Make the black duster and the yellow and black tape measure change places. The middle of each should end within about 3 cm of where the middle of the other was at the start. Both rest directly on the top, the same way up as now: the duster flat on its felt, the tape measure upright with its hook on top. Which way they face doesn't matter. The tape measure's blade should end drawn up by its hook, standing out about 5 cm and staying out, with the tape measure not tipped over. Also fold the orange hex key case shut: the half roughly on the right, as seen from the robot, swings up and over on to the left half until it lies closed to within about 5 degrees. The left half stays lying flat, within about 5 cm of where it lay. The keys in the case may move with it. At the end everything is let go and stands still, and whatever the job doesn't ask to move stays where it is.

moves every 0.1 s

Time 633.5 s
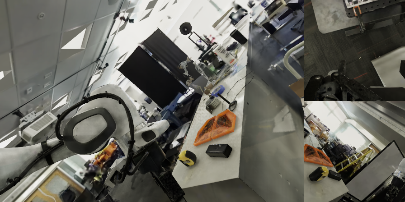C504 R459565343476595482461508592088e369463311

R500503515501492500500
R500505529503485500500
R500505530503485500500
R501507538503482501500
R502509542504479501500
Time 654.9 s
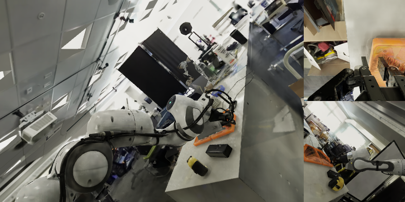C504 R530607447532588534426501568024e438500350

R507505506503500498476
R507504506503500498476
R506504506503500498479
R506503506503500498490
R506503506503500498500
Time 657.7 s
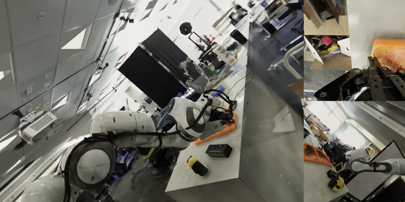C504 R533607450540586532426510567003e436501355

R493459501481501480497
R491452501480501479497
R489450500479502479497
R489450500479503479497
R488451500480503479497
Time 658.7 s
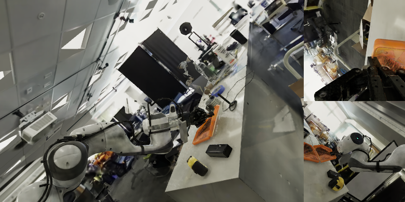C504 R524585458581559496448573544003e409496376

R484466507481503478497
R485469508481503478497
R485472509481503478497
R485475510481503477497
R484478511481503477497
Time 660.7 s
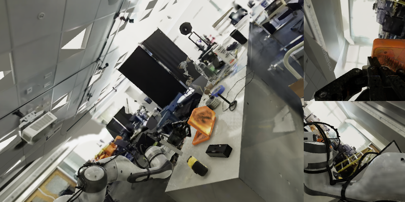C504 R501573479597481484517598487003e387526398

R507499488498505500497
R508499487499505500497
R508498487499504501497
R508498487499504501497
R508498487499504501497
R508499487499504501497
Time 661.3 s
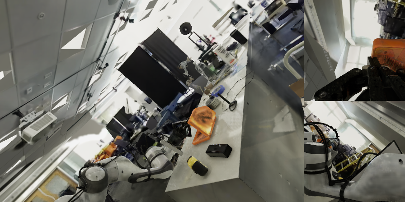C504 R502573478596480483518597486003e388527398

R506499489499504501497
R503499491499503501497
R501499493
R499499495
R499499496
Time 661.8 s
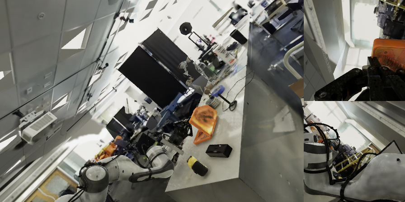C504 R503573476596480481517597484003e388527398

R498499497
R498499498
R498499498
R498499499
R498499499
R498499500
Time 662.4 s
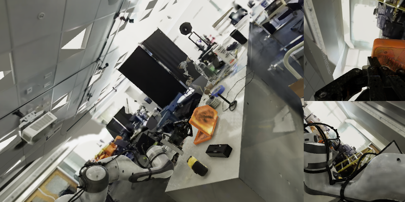C504 R503573476596480480517597484003e389526398

R498499500
R499499500
hold
hold
R499499501
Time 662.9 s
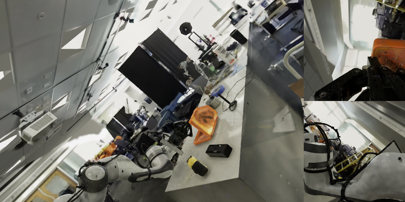C504 R503573475596481480516597484003e388526398

R500499502
R500499502
R500499502500499499514
R500499502500499499510
R500499502500499499509
R500499502
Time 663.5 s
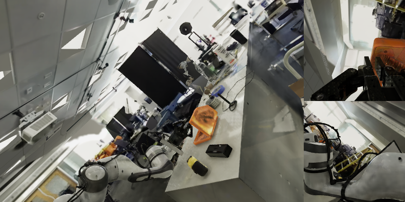C504 R503573475596481480516597484013e388526398

R500499502
R500499502
R500499502
R500499502
hold
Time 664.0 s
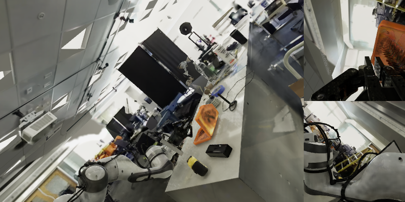C504 R503573476596481480516597484013e388526398

hold
hold
hold
R496500503503500503521
R491499505506500506521
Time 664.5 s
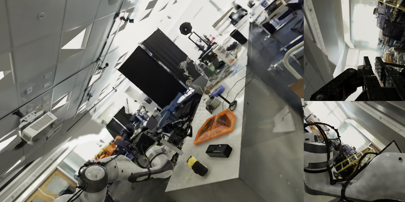C504 R503572476596480480517597485021e388525398

R488498508511500512532
R487498510515501518522
R492496507518501523524
R497494504519501525515
R505495498520500526514
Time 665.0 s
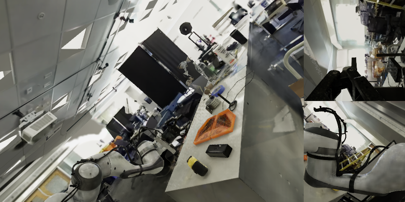C504 R499569480598500479501600502058e388517395

R510496493520500526507
R510501490520500526500
R508505490520500526500
R504510491520500526500
R502511492521500525500
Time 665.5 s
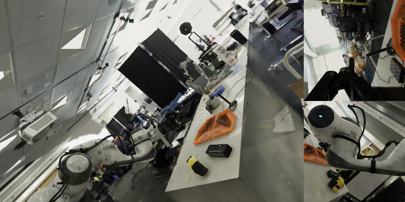C504 R503568477594530483475593525062e394504388

R501514492521500525500
R502515492521500525500
R503518492520500525492
R504521491520499524492
R503521492518499521488
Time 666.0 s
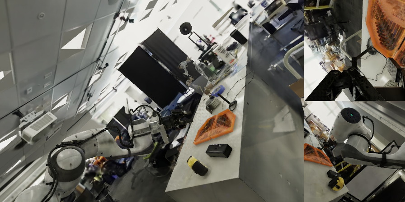C504 R506574474582557493452575545053e401495380

R502521493516499519494
R496514497511500514495
R492508502507500509500
R487503508504499506500
R484501513503499504500
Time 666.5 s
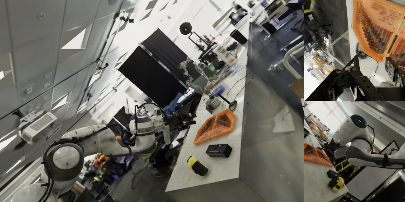C504 R505579473575566499444565552048e404493376

R483501515502499503500
R483502516501500501500
R483504517
R483507518499501499500
R484512518
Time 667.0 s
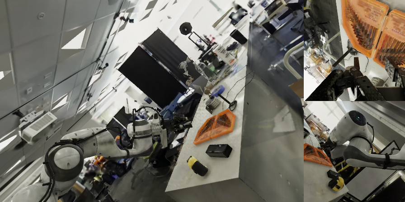C504 R498581478574567501442564551048e402494378

R485517520498502498500
R488520521498502497506
R491522522498502496506
R495522521498502496507
R497521520498502495500
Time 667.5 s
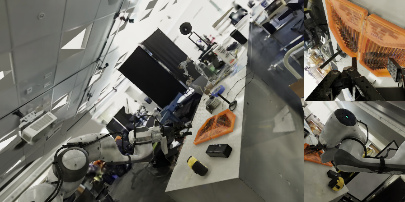C504 R491589482575566499443566549055e400498383

R500519518498502495500
R502517517498501495500
R503514515498501496500
R504511513499501497500
R503506514499501497500
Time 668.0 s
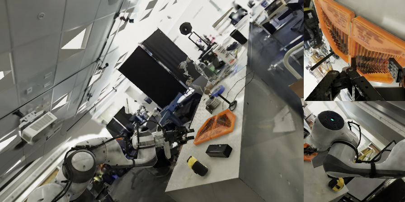C504 R488597485577564497445568548056e399504387

R501502515500501497500
R497499518
R493497520
R492497520
R492497519
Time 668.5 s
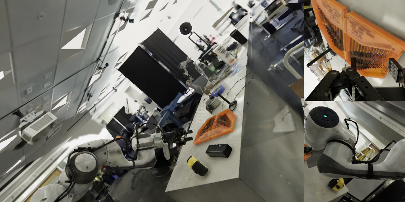C504 R485597489578563498446569547056e398506388

R494498517
R497499514
R497496514
R495493515
R496493513
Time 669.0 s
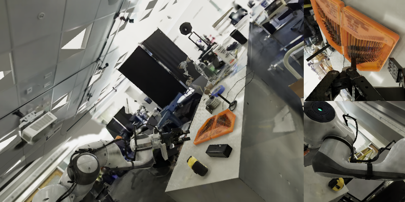C504 R482595493579562498446570548056e396508389

R498495510
R500499507
R502501506
R503502505
R503502505
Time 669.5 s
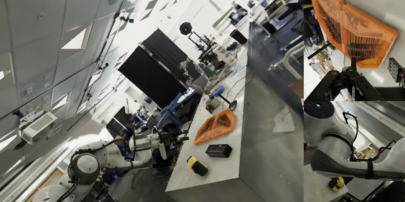C504 R482594493579561497447570548056e396508390

R502501506
R502500506
R502498505
R502498503
R502498500
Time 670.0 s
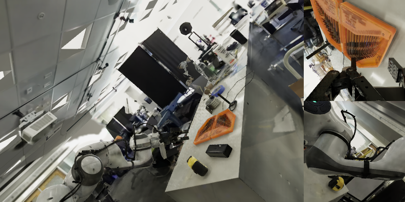C504 R482595495579562496447570548056e396511391

hold
hold
hold
R498500499
R498500499
hold
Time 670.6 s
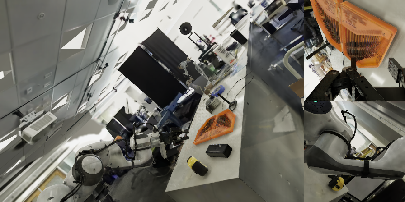C504 R482595495578562496447570548056e397510390

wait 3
R505488492502500502500
R511476486504500504500
R520477475508500507532
R525482467511500510532
R527491460513500513529
R526498456514500514519
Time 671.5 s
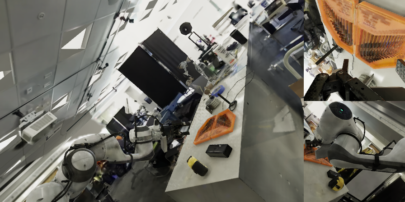C504 R493588487574568501443561555083e402502384

R523501456514500514510
R521502456514499513500
R510502468511499510500
R509501469511499510500
R510501469511499511500
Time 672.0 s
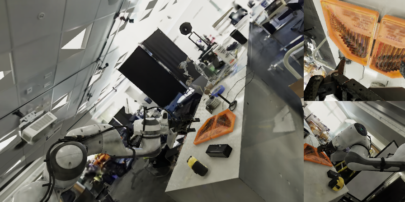C504 R503589474565575511437545563088e409493374

R516500466513499512500
R513499472510499509500
R516498470510499509500
R516499470511499510500
R518499467513499511500
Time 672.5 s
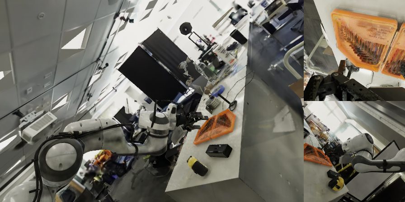C504 R511590464555581521433529568088e415489365

R514498473510499508500
R516498472510499508500
R513498475510499508500
R513498476510499508500
R513497476510499507500
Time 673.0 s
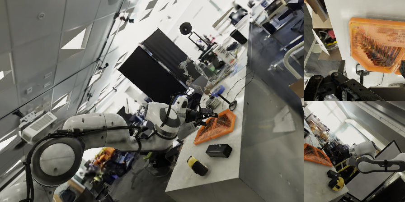C504 R520590454547583530431514571088e422488357

R509497482507500504500
R506497486506500503500
R503498490506500503500
R502498491506499503500
R504498490505499503500
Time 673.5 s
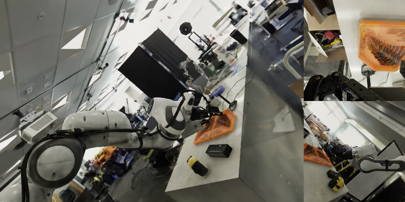C504 R523590449542584535430506571088e427488351

R505498490505499502500
R505499491505500502500
R505500492504500502500
R504500493504500501500
R503501496503500501500
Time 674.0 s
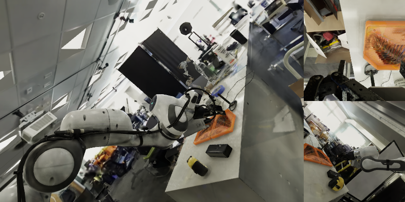C504 R525589446540584537430502571088e429488347

R502501498
R501502499
R500502500
R500503500
R501502499
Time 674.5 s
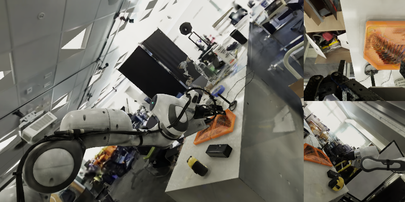C504 R525589445539584538430501571088e429488346

R501502499
hold
hold
hold
hold
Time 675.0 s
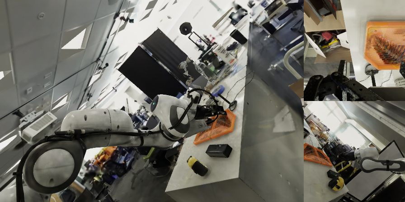C504 R525589445540583539430500571088e429488346

hold
hold
hold
hold
R508511506500499500460
R514522512500499500460
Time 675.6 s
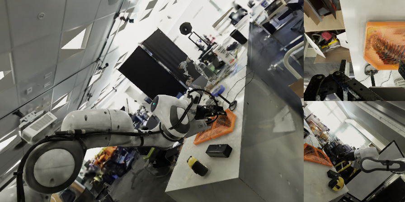C504 R525590445539583539430500571079e430489346

R516523513500499500460
R518528515501499499460
R517527514501499499460
R515526513500499498470
R514522512499500498480
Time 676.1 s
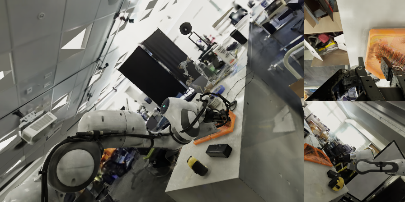C504 R528600448538583540429498571029e435495348

R512515510499500498490
R510512509
R508509507
R508509505499500497500
R507510505499500497500
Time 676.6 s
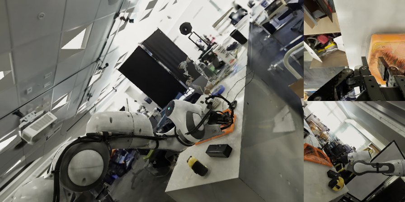C504 R529605449537583541429497571024e437499350

R506510505498500497500
R506510505
R506507505
R506505505
R506503504499500498476
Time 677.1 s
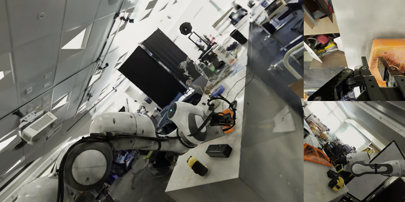C504 R530607449538583541429498570022e437500352

R505503504499500498476
R505502503499500498479
R505501503499500498490
R505501504
R504501503
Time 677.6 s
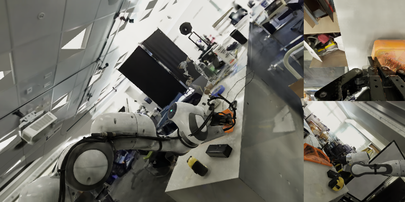C504 R530607449539583540428500570003e438501352

R503501502
R502501501
hold
hold
hold
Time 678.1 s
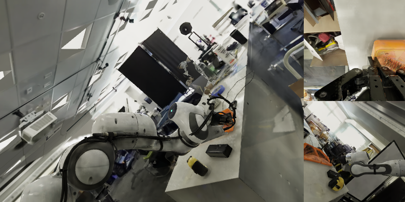C504 R531607450540583540429500570003e437501354

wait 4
R499495499496500497497
R500489499493500493497
R498480500487500488497
R496470500483500484497
R494462501481500482496
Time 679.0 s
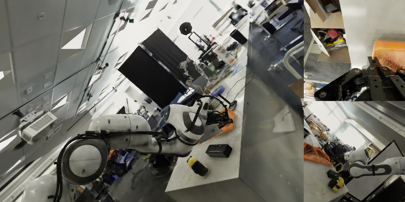C504 R532605451549581531430516569004e431500361

R492459501480500482496
R490459501480500482496
R489460501480501482496
R488462502480501481497
R487464503480501481497
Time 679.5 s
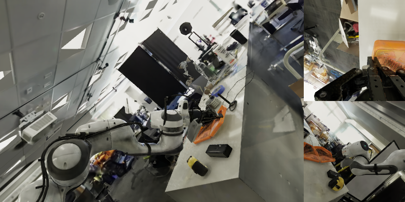C504 R529592454569572512438549561003e414496373

R486466504481501481497
R486468505481501482497
R486471506481501482497
R488474507480501482497
R488476508480501481497
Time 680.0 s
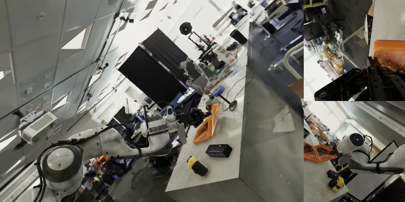C504 R522582459584554497453575546003e402496380

R488477509480501481497
R488480510480501480497
R487481511480501480497
R487484512479502480497
R486485512479502480497
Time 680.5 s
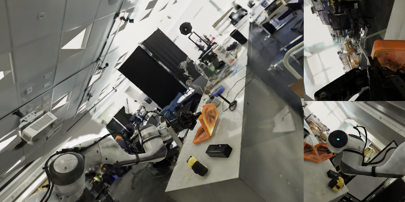C504 R515576466595530488474593527003e392503388

R486488513479502480497
R486490513478502481497
R486492514478502481497
R485494514478503481497
R492496508483503486497
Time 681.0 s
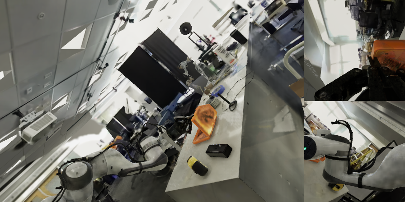C504 R507573474599503484498600505003e385514395

R493498507485503487497
R494500505486503489497
R496500503487504490497
R496501502489504491497
R498501501490504493497
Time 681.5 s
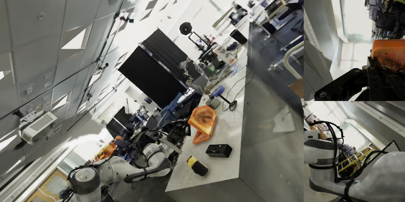C504 R503573479598487485511599492003e382524398

R499501500491504494497
R499501498492504495497
R502501496494504496497
R502501495494504497497
R501501496494504497497
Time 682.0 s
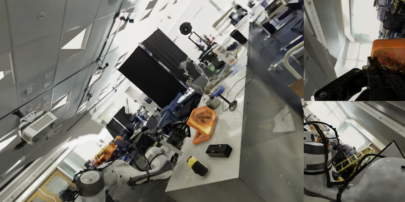C504 R500573481597480486518597486003e382530399

R502501495494504497497
R503501494495504498497
R505501492496504499497
R506500490497504500497
R507500489497504500497
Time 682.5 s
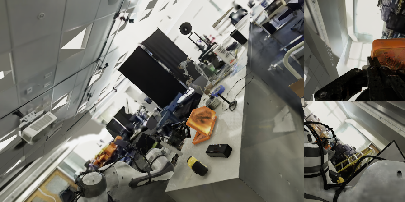C504 R499574483597478487520597484003e382532400

R507500489497505501497
R507500489497505501497
R507500489498504501497
R506500491499504501497
R504501493
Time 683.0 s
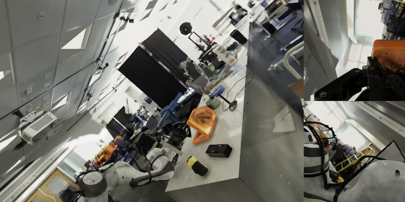C504 R501573481596477485520596481003e382532400

R502502495
R500502498
R499502499
R499502500
R499502500
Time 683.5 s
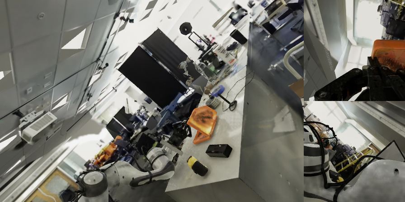C504 R501573480596477483520596481003e383532400

R499502500
R499502500
R499502500
R499502500
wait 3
R499500500
R499499500
R499497500
R500496500
R500496499500499500514
R500496500500499500505
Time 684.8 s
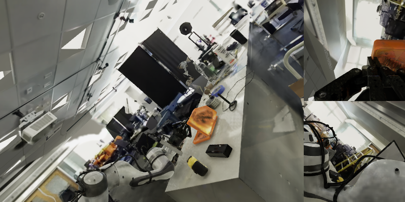C504 R501573480596478483519596481009e383532400

R500496500
R500496500500499500494
R500497499
R500497499
R500498499
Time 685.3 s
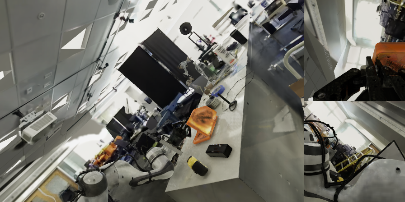C504 R501573480596478483519596481007e383532400

hold
hold
R499499502
R499499503
R497500505
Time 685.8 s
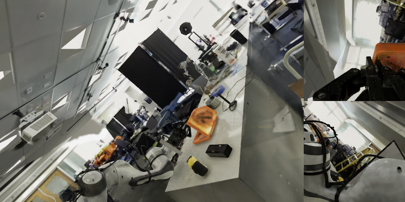C504 R501573479596478483518596481007e383531400

R495500506
R494501508
R493501508
R494501508
R494501509
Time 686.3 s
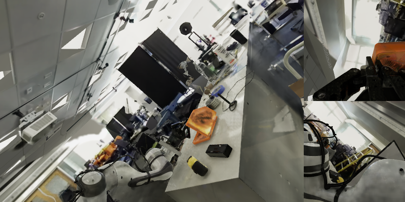C504 R499574481596479485518596481008e382531400

R495501509
R496501509
R497500507
R499499506
R500499505
